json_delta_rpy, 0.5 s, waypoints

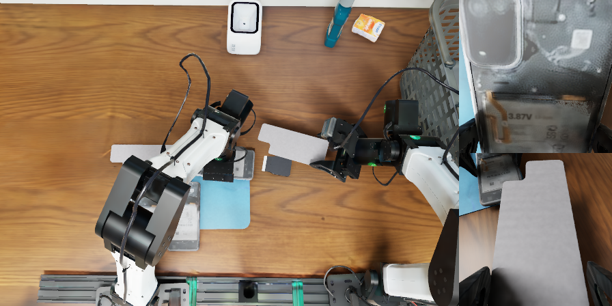R 299 -153 100, 27 74 -62, 93 -36 -2, 68. L 308 67 26, 2 -1 -100, 99 -14 2, 76. Camera 41 60 919, 31 -1 -95, -5 -100 0

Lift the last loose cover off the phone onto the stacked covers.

{"right": {"position": {"x": 5.4, "y": 2.0, "z": 13.4}, "rotation": {"roll": 2.9, "pitch": -1.7, "yaw": 0.9}, "grip": 0.58}, "left": {"position": {"x": -20.5, "y": -4.8, "z": 39.2}, "rotation": {"roll": -2.6, "pitch": -4.0, "yaw": -21.0}, "grip": 0.63}}
